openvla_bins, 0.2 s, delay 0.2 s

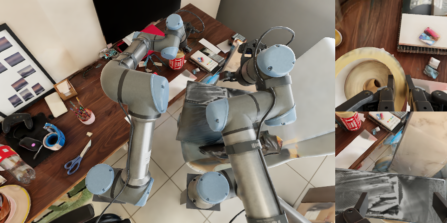R 268 -123 761, 3 -1 100, 100 7 -3, 87. L 98 -369 1187, 23 14 96, 79 56 -27, 18. Camera 1032, 2 -46 -89

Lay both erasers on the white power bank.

128 128 128 128 128 128 255 128 126 124 129 128 128 122
